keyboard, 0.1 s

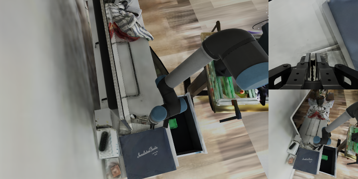R 128 1089 145, 0 100 0, -22 0 -98, 8. Camera 1615, 1 95 32, 100 -1 0

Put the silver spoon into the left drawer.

> d6 r15 w1 x8
